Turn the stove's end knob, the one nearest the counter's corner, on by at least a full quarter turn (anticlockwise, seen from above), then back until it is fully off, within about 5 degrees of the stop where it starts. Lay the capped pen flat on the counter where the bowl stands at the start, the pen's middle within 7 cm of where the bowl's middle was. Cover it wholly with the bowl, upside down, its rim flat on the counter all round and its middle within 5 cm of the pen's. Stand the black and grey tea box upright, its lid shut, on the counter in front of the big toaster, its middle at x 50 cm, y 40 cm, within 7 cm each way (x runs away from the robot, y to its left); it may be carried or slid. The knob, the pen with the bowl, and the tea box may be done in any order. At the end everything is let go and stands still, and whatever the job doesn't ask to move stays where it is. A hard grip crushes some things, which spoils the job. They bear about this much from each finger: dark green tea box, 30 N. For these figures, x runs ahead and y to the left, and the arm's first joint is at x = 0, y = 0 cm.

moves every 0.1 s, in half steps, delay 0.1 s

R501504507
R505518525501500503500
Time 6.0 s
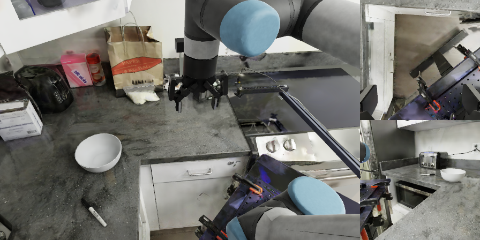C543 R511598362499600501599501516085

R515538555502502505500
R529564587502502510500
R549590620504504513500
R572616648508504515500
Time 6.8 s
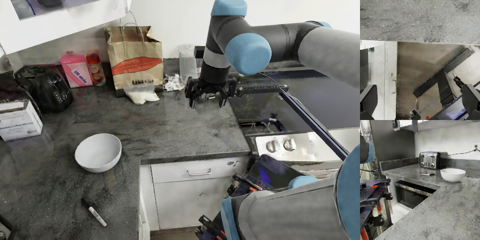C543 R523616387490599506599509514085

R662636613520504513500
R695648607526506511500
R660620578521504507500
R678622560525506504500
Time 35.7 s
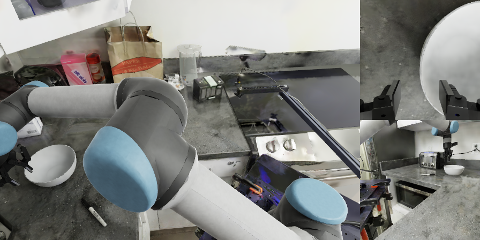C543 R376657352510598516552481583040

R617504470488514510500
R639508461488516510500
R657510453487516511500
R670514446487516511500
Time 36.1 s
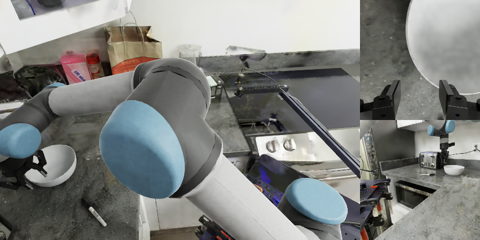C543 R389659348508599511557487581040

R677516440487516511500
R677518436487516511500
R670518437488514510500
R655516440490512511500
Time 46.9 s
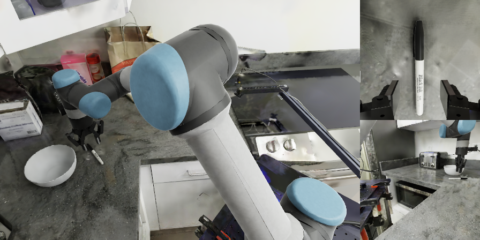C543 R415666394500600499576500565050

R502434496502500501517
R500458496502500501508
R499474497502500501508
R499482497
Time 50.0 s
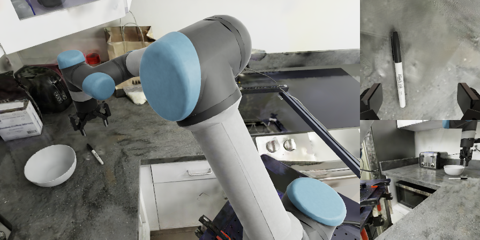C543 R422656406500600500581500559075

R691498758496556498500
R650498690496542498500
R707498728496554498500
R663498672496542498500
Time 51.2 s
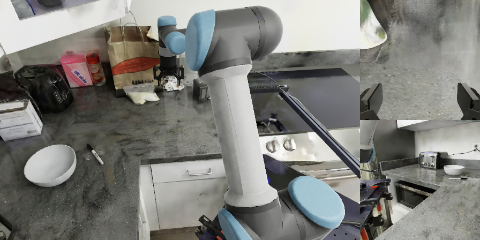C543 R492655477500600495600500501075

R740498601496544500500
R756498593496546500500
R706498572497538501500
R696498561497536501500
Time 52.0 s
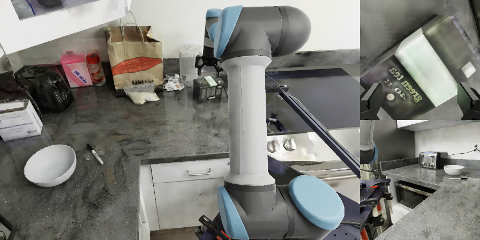C543 R539654496498600494596500472075

R519500503
R511500501
R507502499
R504502500
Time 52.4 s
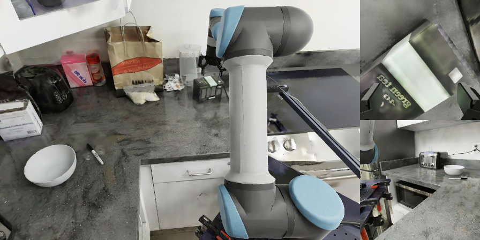C543 R542654496498600493595500470075

hold
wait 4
R503502511
R507504522
R511506531
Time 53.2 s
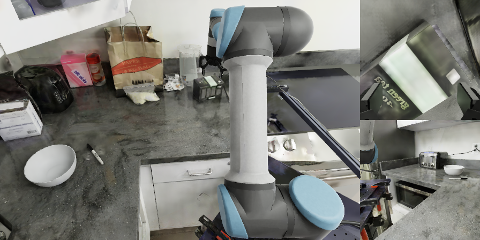C543 R542655497498600493595500470075

R515506537
R516506535
R517508538
R516508540
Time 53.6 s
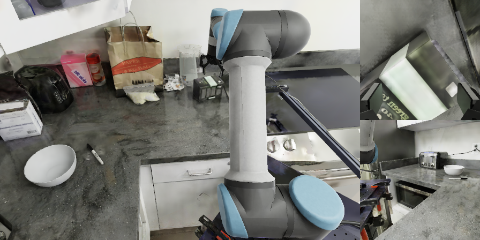C543 R544655501498600493595500469075

R516508542502502501500
R518508543
R517508538
R512518529
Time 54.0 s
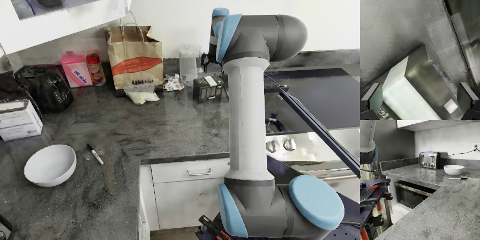C543 R546656506498600493595500469075

R510528521
R506536514
R503540511
R503542508
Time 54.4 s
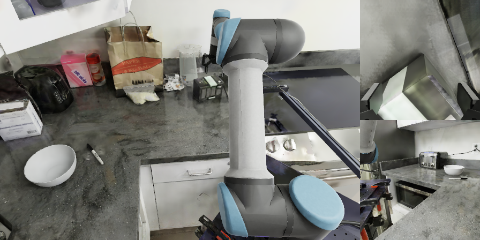C543 R547659508498600493595500468075

R502544505
R501548503
R500550500
R498552499
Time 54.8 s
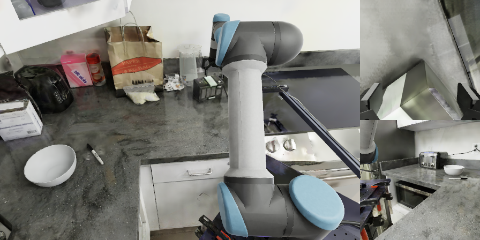C543 R548664509498600494595500468075

R498552499
R498540499
R493532487
R489526478
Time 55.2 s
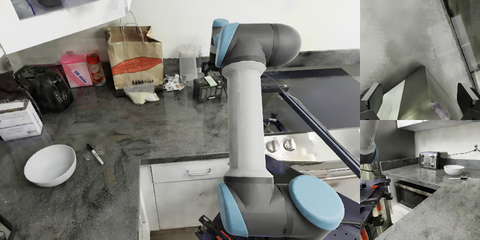C543 R548670509498600494595500468075

R485518472
R482510468
R476500468
R472494467
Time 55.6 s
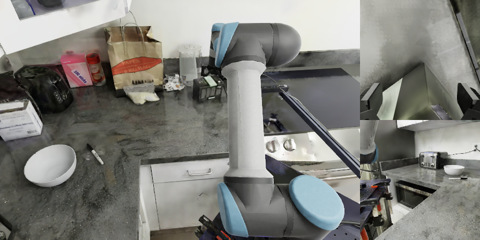C543 R547673506498600493595500468075

R466490466
R464490466
R462488465
R460488464
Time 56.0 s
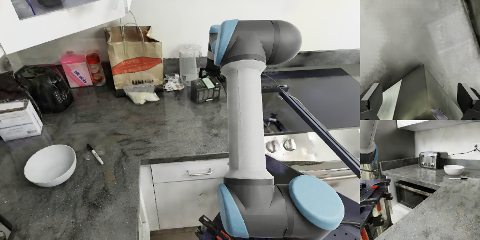C543 R543674502498600493595500468075

R460488464
R459488466502498501500
R468488475
R468488475
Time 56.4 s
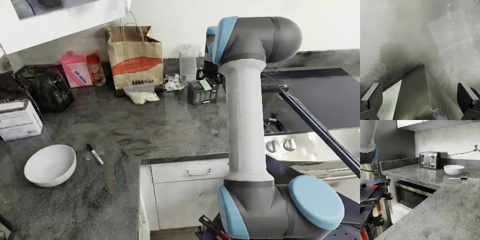C543 R539674498498600493595500468075

R467488472
R466488469
R463490467
R462490465
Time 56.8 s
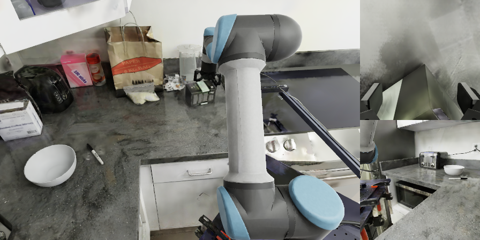C543 R536674495498600493595500469075

R460490464
R460488464
R460488464502498501500
R469488473
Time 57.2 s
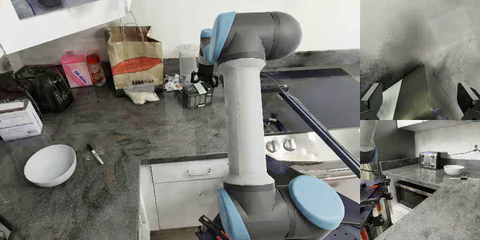C543 R532674490498600493595500469075

R469488473
R467490472
R464490470
R463490467
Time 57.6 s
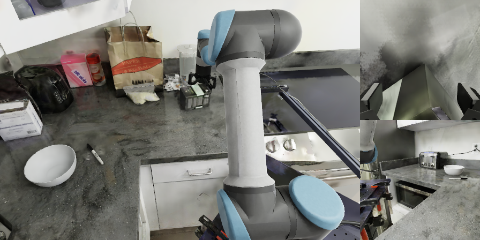C543 R529674487498600493595500469075

R461490466
R462488465
R460488464
R460488464502498501500
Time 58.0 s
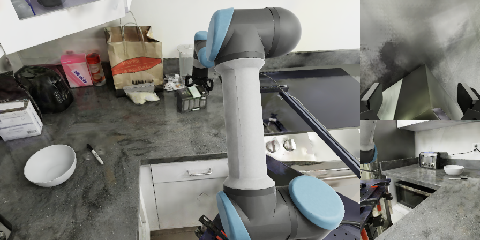C543 R525674483498600493595500469075

R469490473
R469490473
R467490472
R465490468
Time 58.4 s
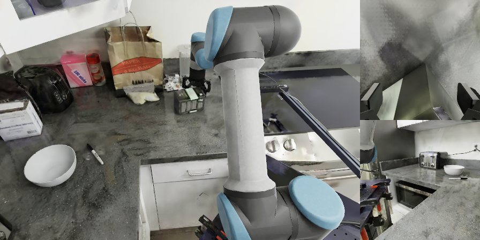C543 R521674479498600493595500470075

R463490467
R462490465
R460490464
R460490464502498501500
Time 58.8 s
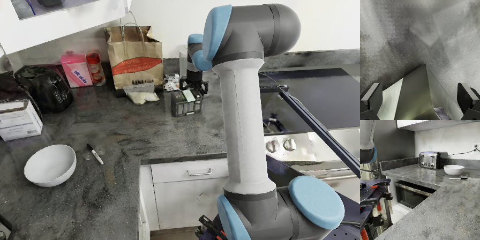C543 R518674476498600493595500470075

R460490464
R469490473
R469490473
R468490470
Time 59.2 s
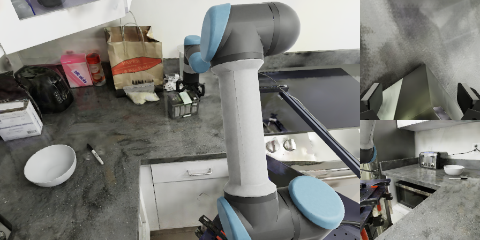C543 R513674471498600493596500470075

R466490469
R464490466
R462490465
R460490464
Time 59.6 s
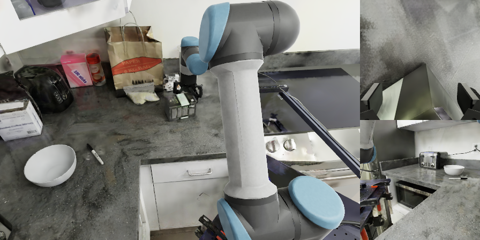C543 R510674468498600493596500471075

R460490464500498500500
R460490464
R470490471
R470490471
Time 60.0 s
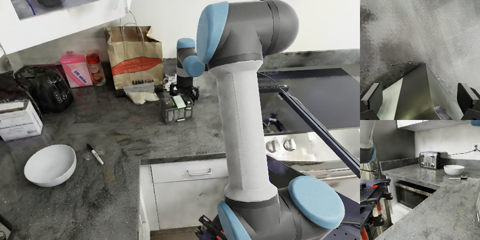C543 R506674464498600492596499471075

R468490470
R466490469
R464490466
R462490465
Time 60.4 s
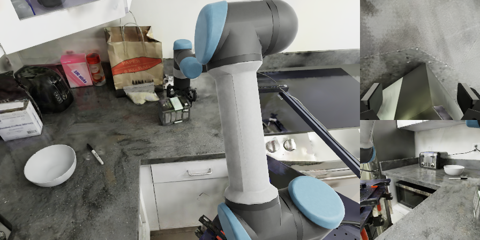C543 R503674461498600492596499471075

R461490462
R461490462
R462490465502498501500
R470492471
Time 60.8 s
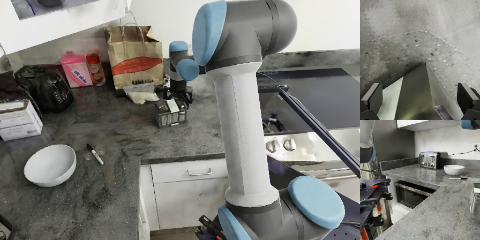C543 R498673456499600492596499471075

R471492474
R473492475
R473492475
R473490475
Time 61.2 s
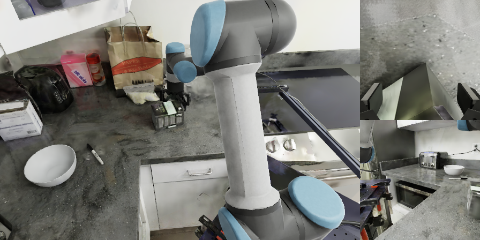C543 R495674453499600492596499472075

R474490476
R475490478
R477490479
R480490483
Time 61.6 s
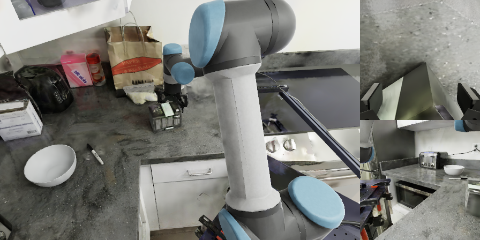C543 R493673450499600492596499472075

R481492484
R483492485
R483492485
R484492487
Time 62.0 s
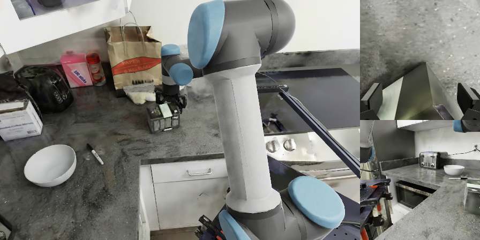C543 R491673448499600492596499472075

R486492488
R488490489
R488490489
R488490492
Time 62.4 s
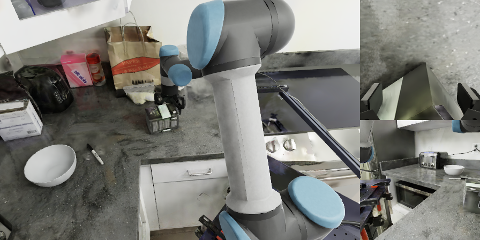C543 R490673447499600492596499472075

R488492492
R488492492
R488492492
R488492492
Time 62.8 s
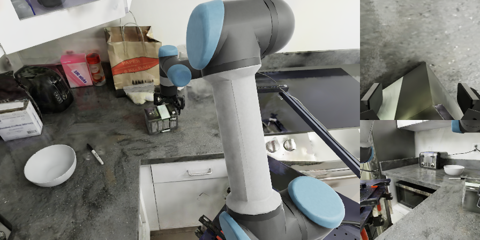C543 R489673446499600492596499472075

R490492493
R490492493502498501500
R490490493
R491490491
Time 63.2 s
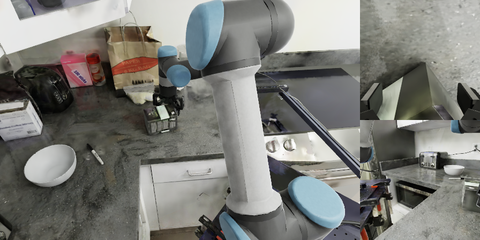C543 R488673446499600492596499472075

R491490491
R492492494
R494492495
R495492497
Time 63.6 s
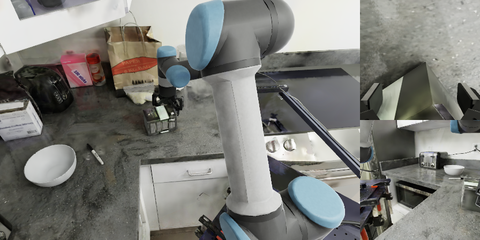C543 R487673445499600492596499472075

R495492497
R495492497
R496492498
R496494498
R498496499
hold
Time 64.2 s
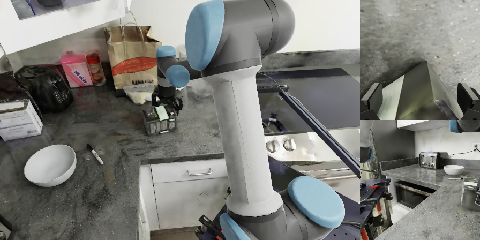C543 R487673444499600493596499473075

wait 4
R493500492
R483500485500498500500
R476500476
R470500471500496500500
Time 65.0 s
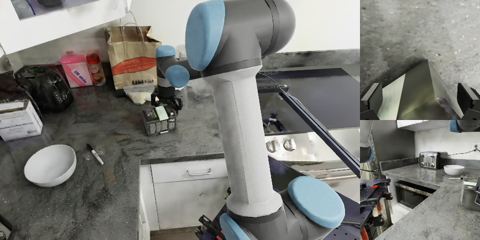C543 R486672444498600493596500473075

R467500467
R466500466500494500500
R464500466
R464500466
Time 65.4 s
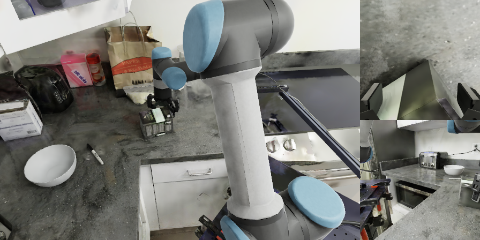C543 R482672440498600493597500474075

R470500471
R470500471500496500500
R471500469
R469500468500496500500
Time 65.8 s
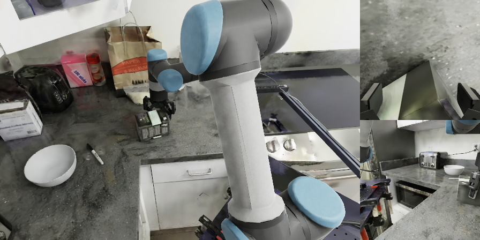C543 R478672436499600493597500476075

R468500466
R466500465500496500500
R465500464500494500500
R465500464
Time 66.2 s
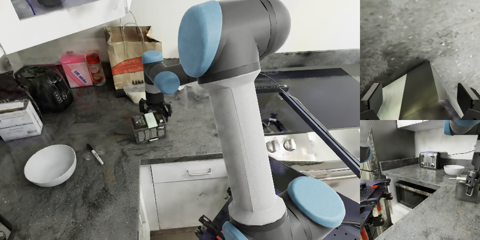C543 R475672433499600493597500477075

R465500464
R472498472
R473498470500494500500
R474498468500490500500
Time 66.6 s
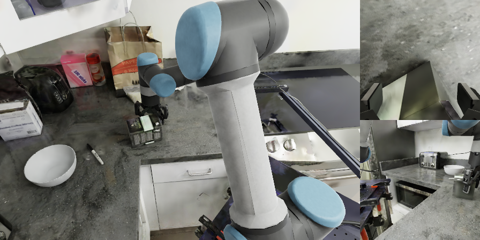C543 R471672428499600493598500479075

R473500466500488500500
R472500463500486500500
R471500460500486500500
R471500460500484500500
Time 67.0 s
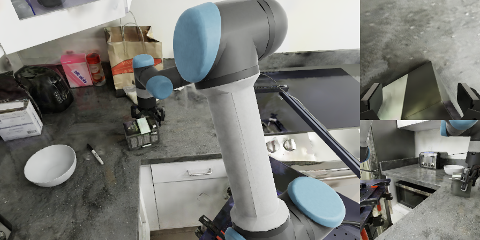C543 R467672424499600493599500483075

R473500461500486500500
R475500460500484500500
R475500460500482500500
R476500459500480500500
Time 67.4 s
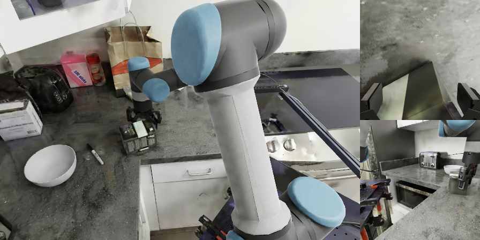C543 R464672420499600493599500489075

R477500457500478500500
R477500457500476500500
R477498457500476500500
R480498456500480500500
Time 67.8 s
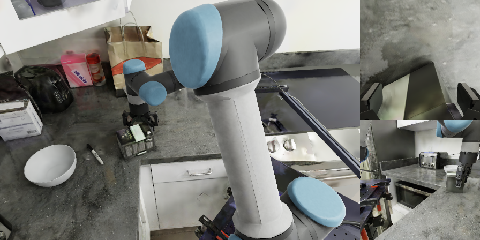C543 R461672415500600492600500498075

R481498454502484501500
R483500455502488501500
R484500453500492500500
R484500453501492498500
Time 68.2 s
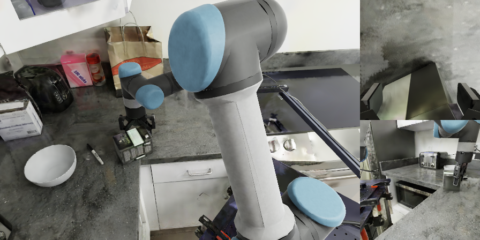C543 R459672409500600493600500505075

R484500453501494498500
R482500452501494498500
R484500460
R485500459
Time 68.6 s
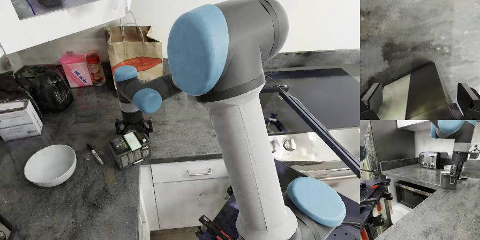C543 R457672404501600493600500508075

R487500460
R486500457
R487500455
R485500454
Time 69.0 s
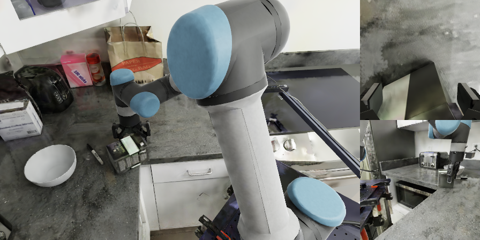C543 R455672399501600493600500509075

R486500452
R486500452
R484500452
R489500461
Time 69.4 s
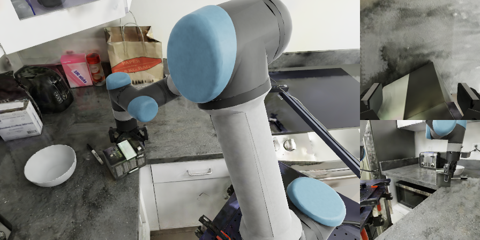C543 R453672393501600493600500509075

R488498462
R489498461
R486500457
R485500454
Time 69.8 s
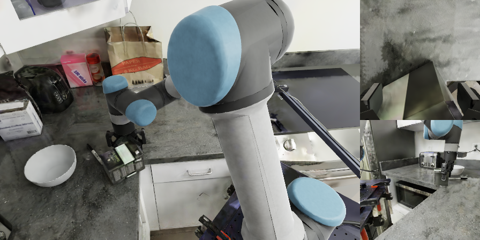C543 R452672388501600493600499509075

R485500454
R484500452
R484500452
R484500452
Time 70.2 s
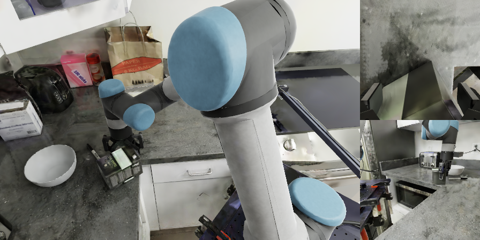C543 R450672384501600493600499509075

R488500462
R488500462
R486500461
R484500458
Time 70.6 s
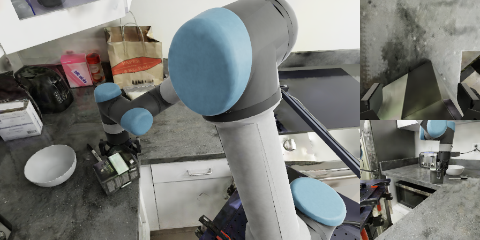C543 R448672378501600493600499509075

R482500457
R481500454
R481500454
R481500454
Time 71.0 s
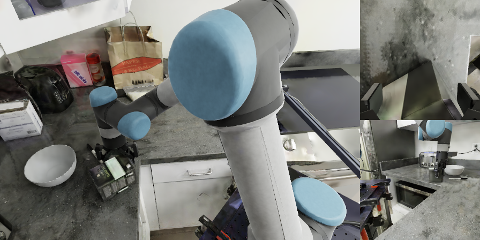C543 R446672373501600493600499509075

R481500454
R485500463
R483500462
R481500463
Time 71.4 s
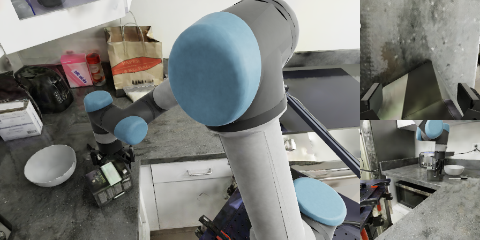C543 R444672368501600493600499509075

R480500460
R479500458
R477500457
R475500456
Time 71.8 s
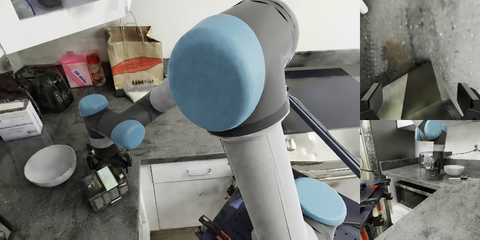C543 R442672363501600493600499509075

R475500458
R475500458
R479502467
R480504465500502500500
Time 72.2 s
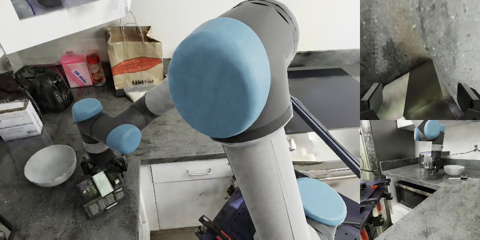C543 R439672358501600493600500509075

R480504465
R477506461
R476506459
R475506456
